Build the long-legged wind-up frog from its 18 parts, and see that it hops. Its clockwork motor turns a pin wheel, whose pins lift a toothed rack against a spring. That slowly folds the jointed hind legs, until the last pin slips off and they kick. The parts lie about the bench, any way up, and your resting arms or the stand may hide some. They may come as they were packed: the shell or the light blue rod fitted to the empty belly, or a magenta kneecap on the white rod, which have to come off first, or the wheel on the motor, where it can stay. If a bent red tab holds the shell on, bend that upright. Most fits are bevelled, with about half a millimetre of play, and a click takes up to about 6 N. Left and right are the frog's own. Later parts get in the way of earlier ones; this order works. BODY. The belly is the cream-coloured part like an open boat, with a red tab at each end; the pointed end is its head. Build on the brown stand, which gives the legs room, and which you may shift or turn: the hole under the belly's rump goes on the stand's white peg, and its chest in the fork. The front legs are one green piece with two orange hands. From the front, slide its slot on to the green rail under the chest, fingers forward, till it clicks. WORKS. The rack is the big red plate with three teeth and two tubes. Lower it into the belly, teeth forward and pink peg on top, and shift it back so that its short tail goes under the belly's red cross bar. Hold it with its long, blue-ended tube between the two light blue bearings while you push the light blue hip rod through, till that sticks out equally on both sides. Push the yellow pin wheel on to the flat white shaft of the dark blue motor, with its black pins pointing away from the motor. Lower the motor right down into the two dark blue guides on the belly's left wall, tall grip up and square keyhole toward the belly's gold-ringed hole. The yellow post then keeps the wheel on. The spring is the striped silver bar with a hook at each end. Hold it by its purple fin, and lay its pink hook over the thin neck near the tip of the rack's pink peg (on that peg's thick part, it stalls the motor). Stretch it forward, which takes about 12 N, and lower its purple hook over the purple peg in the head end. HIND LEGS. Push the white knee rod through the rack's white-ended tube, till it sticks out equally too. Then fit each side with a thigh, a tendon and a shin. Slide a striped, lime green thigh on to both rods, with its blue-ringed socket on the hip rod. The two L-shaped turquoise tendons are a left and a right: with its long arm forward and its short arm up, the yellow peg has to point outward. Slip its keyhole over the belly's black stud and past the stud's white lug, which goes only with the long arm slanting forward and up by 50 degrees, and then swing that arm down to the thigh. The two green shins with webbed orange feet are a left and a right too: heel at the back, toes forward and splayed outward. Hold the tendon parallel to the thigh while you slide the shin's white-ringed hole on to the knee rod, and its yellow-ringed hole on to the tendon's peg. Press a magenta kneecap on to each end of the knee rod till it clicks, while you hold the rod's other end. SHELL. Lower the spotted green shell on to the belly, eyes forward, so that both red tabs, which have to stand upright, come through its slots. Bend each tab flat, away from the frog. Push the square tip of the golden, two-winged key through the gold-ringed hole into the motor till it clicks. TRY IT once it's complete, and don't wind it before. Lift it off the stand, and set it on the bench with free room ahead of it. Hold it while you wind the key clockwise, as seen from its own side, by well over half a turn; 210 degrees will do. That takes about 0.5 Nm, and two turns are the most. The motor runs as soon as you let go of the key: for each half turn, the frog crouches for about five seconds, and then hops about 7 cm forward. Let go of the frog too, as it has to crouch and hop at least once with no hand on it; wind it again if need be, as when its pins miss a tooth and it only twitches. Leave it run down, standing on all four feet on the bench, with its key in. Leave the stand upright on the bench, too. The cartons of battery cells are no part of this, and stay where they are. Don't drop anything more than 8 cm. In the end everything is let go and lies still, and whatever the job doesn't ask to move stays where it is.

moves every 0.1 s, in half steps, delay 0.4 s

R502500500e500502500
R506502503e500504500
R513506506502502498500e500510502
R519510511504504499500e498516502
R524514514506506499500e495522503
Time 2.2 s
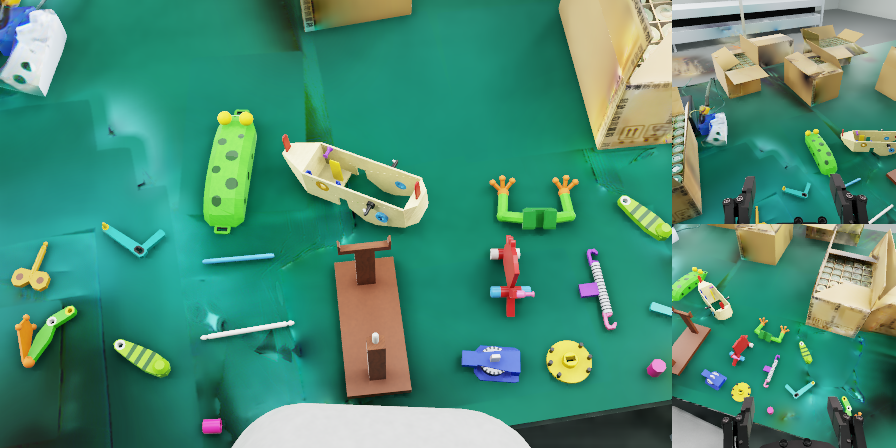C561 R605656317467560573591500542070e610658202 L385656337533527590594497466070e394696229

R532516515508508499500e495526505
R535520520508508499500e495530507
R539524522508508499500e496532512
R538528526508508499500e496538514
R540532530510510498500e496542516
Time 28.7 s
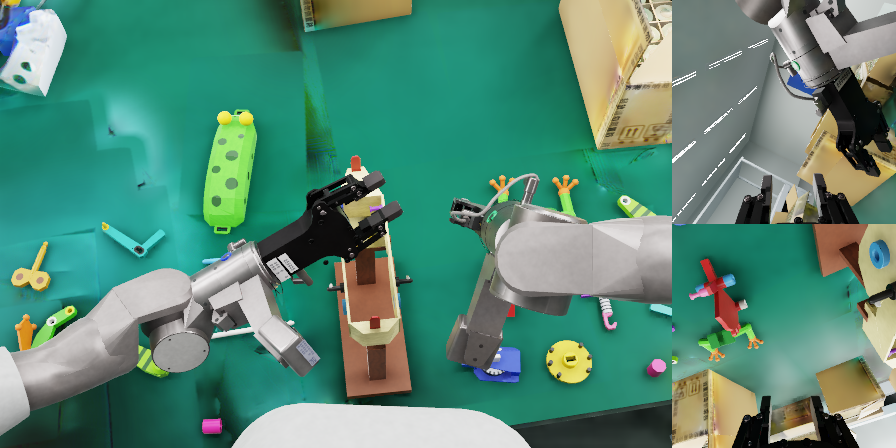C561 R534705364496580560408474529037e604616298 L504676354588474540538589474039e385664286

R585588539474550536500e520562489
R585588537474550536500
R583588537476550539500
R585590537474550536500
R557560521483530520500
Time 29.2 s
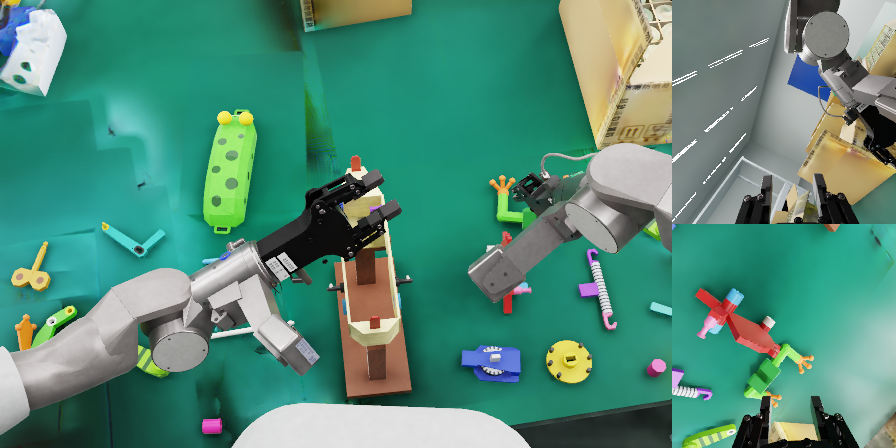C561 R553725375488589544443457571037e613633294 L504676354588474541538589474039e385664286

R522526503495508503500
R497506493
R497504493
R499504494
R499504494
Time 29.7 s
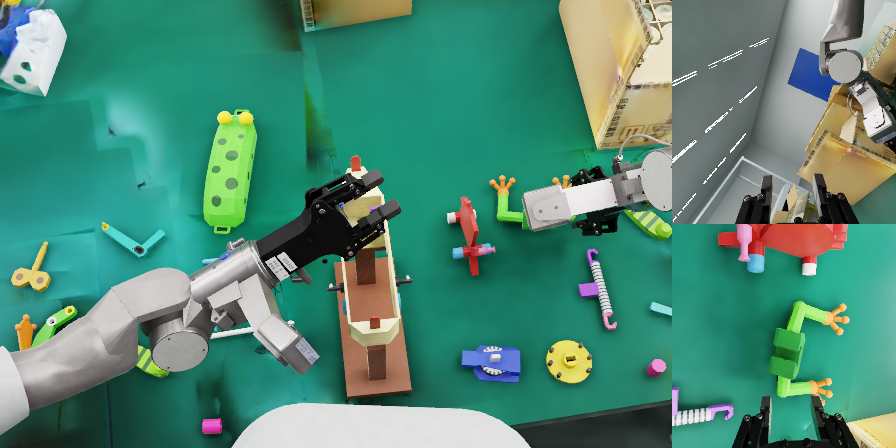C561 R569742384478591535484461591037e613644295 L504676354588474541538589474039e385664286

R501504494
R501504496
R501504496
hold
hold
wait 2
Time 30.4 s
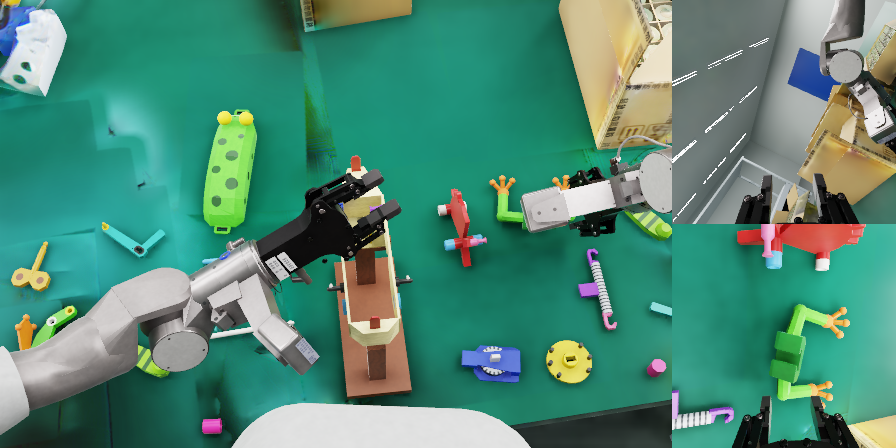C561 R569742384477591535483461591037e613644295 L504676354588474541538589474039e385664286

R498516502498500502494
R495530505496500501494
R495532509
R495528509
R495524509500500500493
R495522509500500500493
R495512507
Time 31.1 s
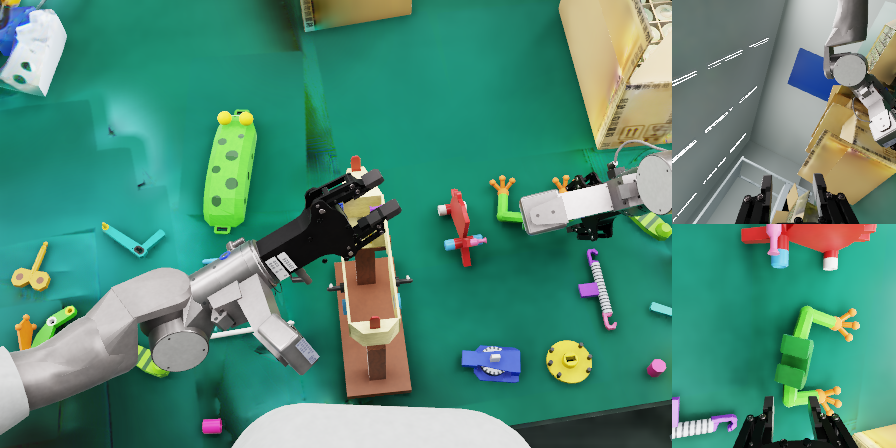C561 R568747384477591533484463591032e611646297 L504676354588474541538589474039e385664286

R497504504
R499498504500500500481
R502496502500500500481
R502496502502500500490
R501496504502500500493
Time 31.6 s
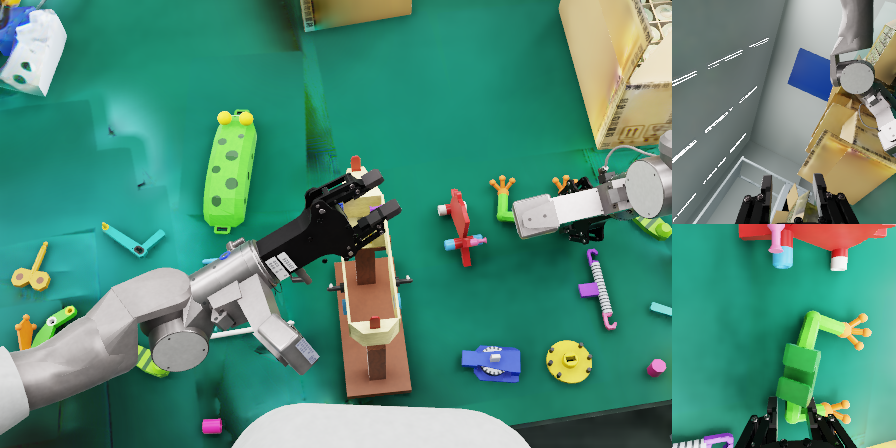C561 R567751385476591533484463591025e609648299 L504676354588474541538589474039e385664286

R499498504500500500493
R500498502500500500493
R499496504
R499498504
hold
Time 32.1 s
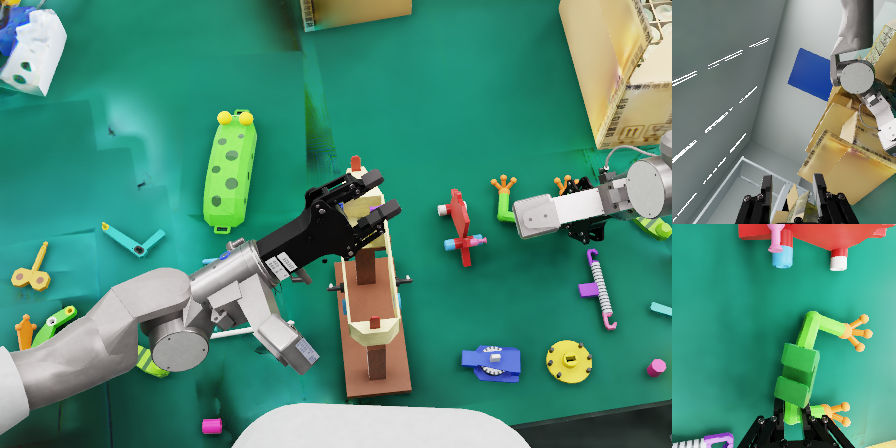C561 R567750385476591533484463591014e609648299 L504676354588474541538589474039e385664286

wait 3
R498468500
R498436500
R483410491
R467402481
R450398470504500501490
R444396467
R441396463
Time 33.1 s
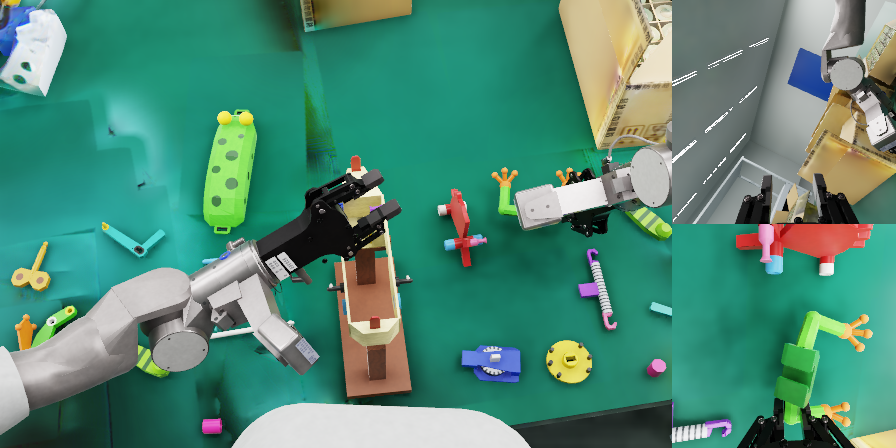C561 R566741384477592532484464592014e611644297 L504676354588474541538589474039e385664286

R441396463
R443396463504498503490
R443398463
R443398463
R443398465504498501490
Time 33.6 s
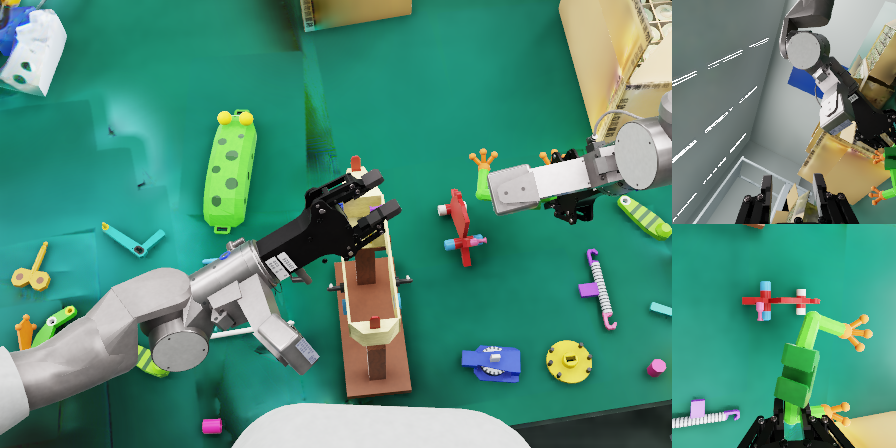C561 R553716375477592533484463591014e616635291 L504676354588474541538589474039e385664286

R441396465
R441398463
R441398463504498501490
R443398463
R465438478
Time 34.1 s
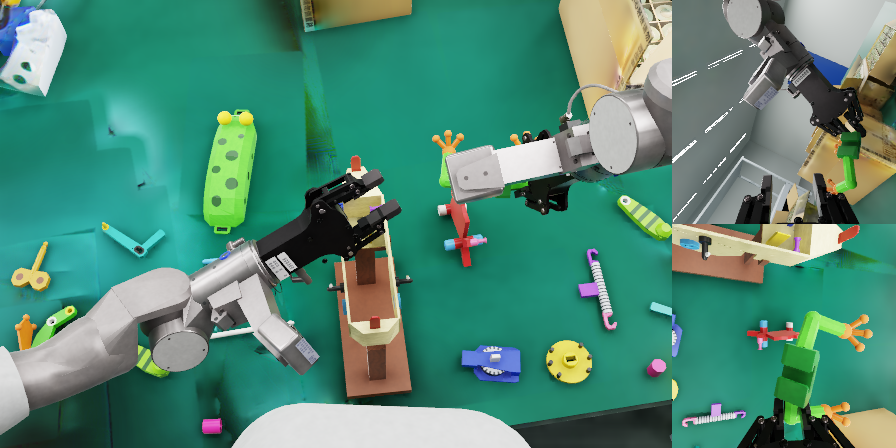C561 R539691365476591534484462591014e615627289 L504676354588474541538589474039e385664286

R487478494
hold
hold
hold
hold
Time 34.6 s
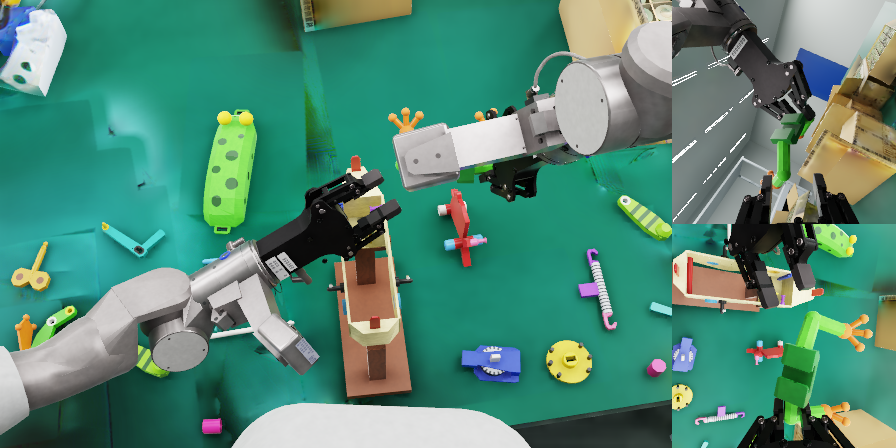C561 R529673359475590536484460590014e612620290 L504676354588474541538589474039e385664287

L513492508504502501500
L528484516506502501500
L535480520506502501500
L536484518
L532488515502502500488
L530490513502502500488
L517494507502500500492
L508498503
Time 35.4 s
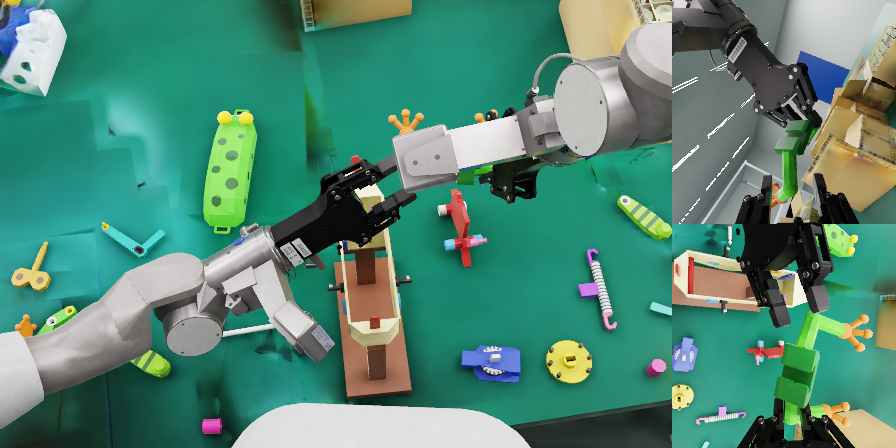C561 R529674359475590536484460590014e612620290 L509672358588473539538590477039e388665290

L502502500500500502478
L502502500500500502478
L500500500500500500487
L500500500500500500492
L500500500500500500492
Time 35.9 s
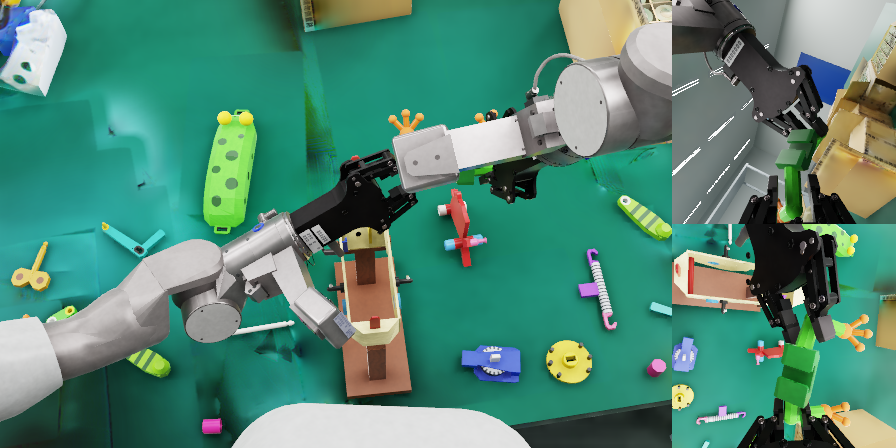C561 R529674359475590536484460590014e612620290 L513671360588473538538590477023e391665293

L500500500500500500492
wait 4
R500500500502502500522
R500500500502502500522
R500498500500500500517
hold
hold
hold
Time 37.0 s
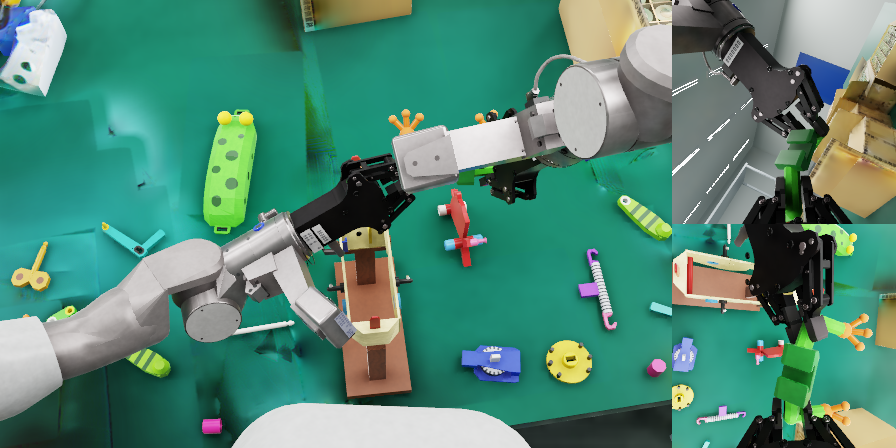C561 R529674358476590536484460590032e612620290 L513671360588473538537590477014e391665293

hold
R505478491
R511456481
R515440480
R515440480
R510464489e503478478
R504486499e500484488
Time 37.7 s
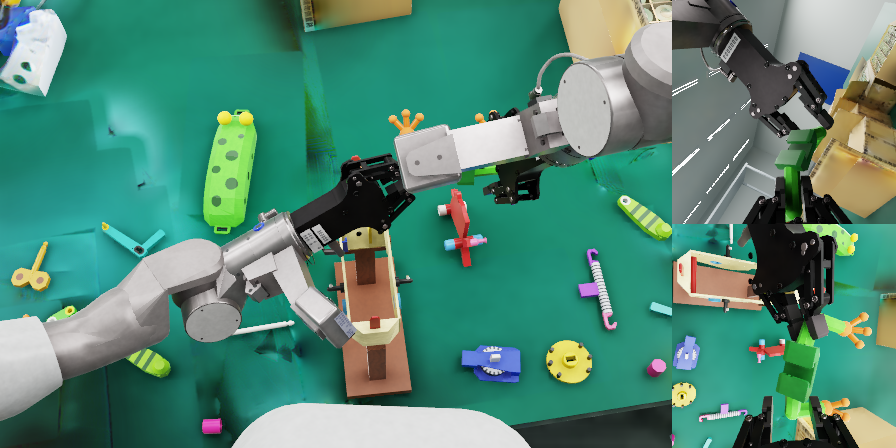C561 R530671357476590535484460590034e613619289 L513671360588473538537590477014e391665293

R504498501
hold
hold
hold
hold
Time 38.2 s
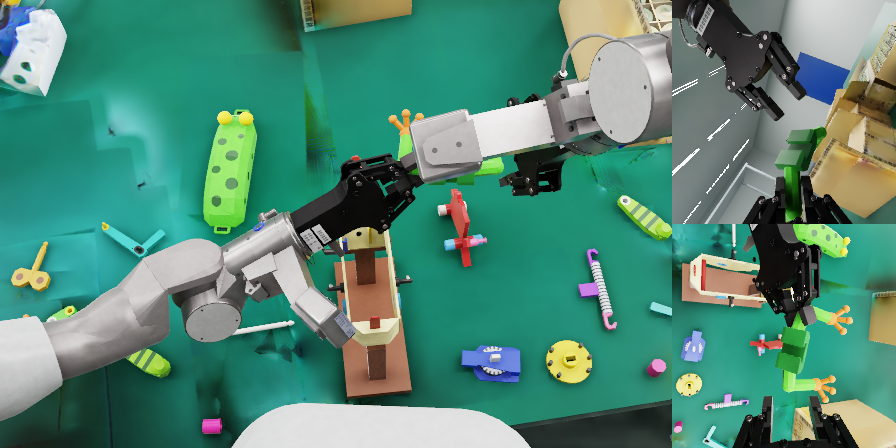C561 R532662354476590536484459590034e614615285 L513671360588473538537590477014e391665293

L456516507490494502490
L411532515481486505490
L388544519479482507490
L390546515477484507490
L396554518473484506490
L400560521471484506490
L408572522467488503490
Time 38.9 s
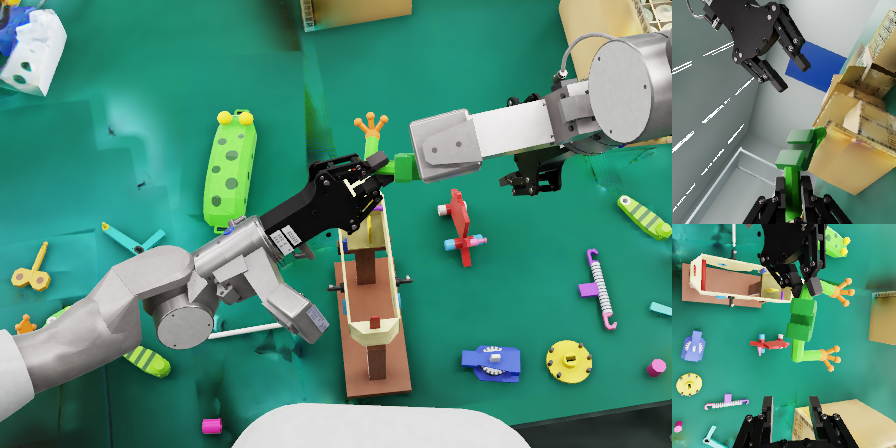C561 R532662354476590536484460590034e614615285 L499676363585480548537588471014e384662286

L413578525464488500490
L420588530462488500490
L428594531462492498490
L442602532460494494490
L454608533459494492490
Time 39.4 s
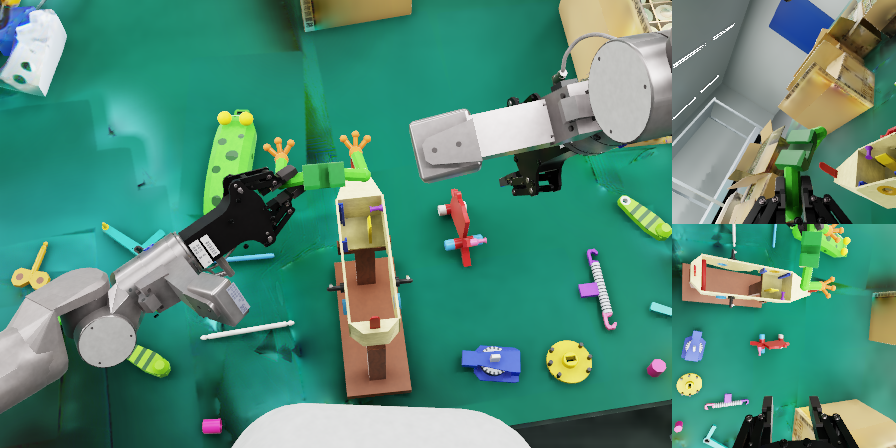C561 R532662354476590536484460590034e614615285 L477689368580496560539580454014e376658275

L497608530463500488490
L530604527466506485490
L568586517472510486490
L585566511480510487490
L587534499489508490490
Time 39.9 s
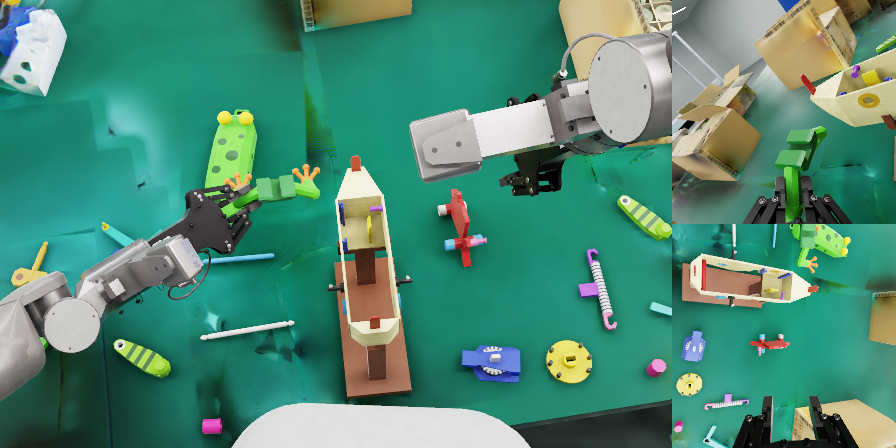C561 R532662354476590536484460590034e614615285 L462713377576514564546557432014e378661277

L576514494496504497490
L564500494
L564494490
L540494492
L517496495
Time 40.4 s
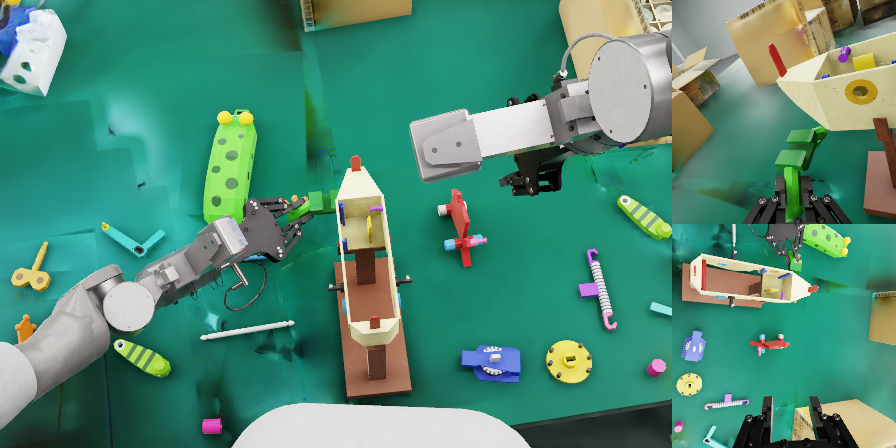C561 R532662354476590536484460590034e614615285 L479729380581516556547539421014e389670288

hold
hold
R490540511491496519509
R481580521480494539509
R484604526473496546515
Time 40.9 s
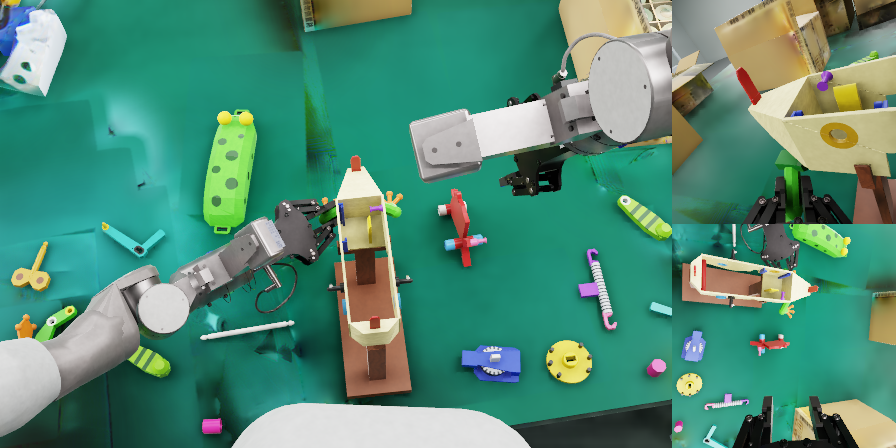C561 R532662354476590536484460590034e614616285 L488728379582516555546538420014e392672291

R484606526472496548511
R484606526475496547515
R486608526473496546510
R486608524473494546513
R486610526473496544509
R484612526473496544506
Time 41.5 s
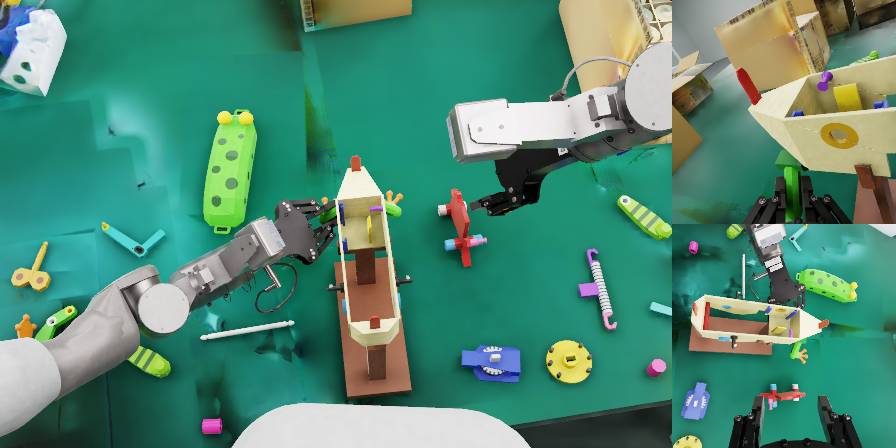C561 R526681359443580519490470595054e617630287 L488728379582516555546538420014e392672291

R482614524473494544500
R482614524473494544500
R480612525473494544500
R487576516484498524500
R493540507495502505500
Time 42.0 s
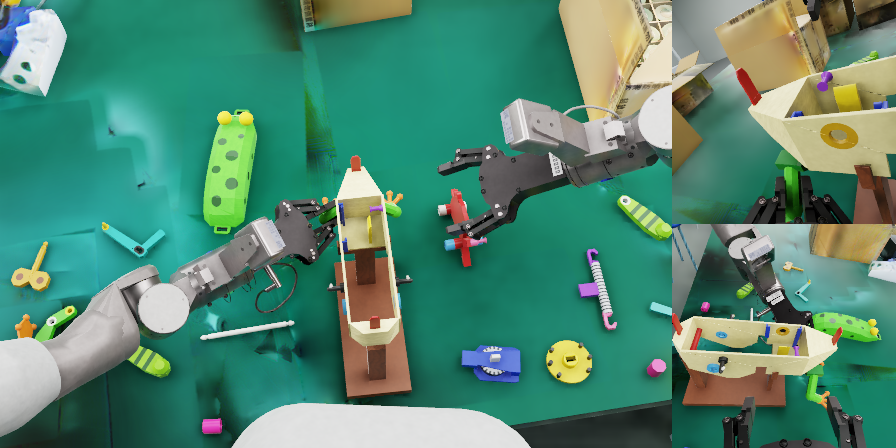C561 R520706367411546498492490599069e609648298 L488728379582516555546538420015e392672291

R499502504
hold
hold
hold
hold
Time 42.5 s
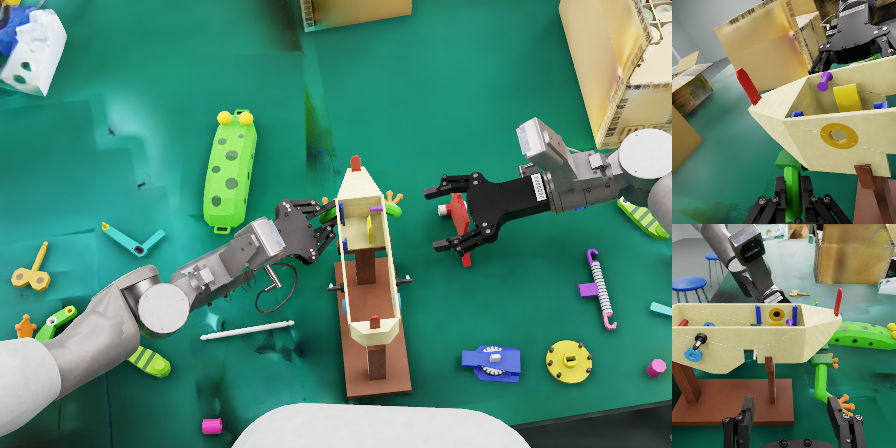C561 R518721370404528491491500600069e595665307 L488728379582516555546538420015e392672291

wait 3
L500496490
L501492478502500498490
L498494484
L497502491
L499504496
L499504496
L499504496
hold
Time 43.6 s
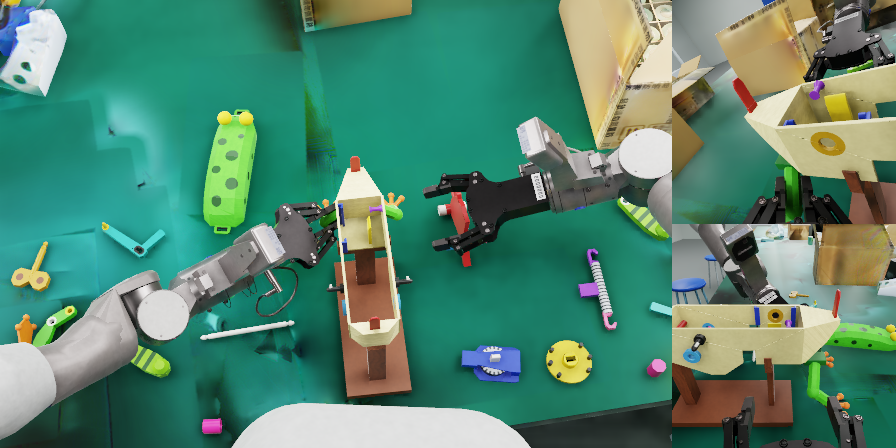C561 R518720370404527491491500600069e595665307 L489727377582515556547539421015e391671290

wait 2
L499500496
L499500494
L499502492
L501502494
L501502494
L501500492
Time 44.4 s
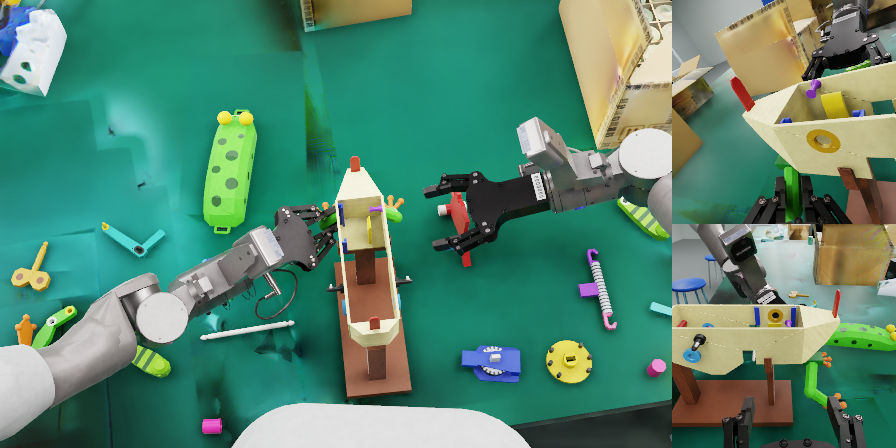C561 R518720370404527491491500600069e595665307 L488727376582515555547539421015e391671289

L501500492
L501500494
L501502492
L502502490
L502502488
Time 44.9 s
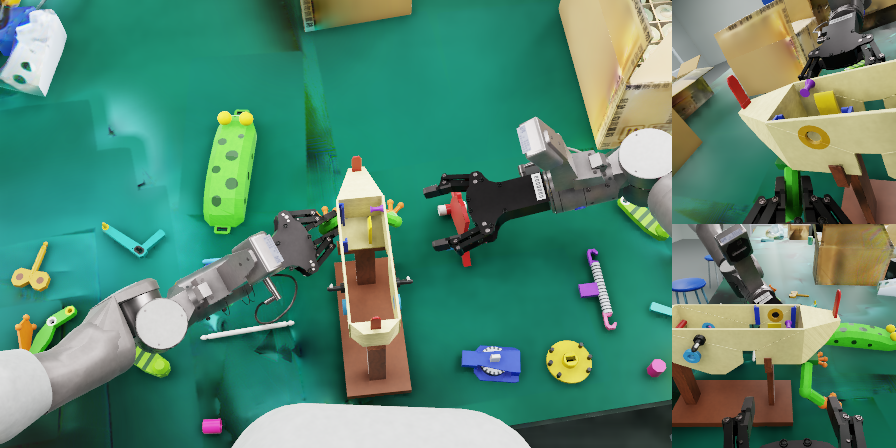C561 R518720370404527491491500600069e595665307 L488727374582515556547539421015e390671288

L501502492
L501502496
hold
hold
hold
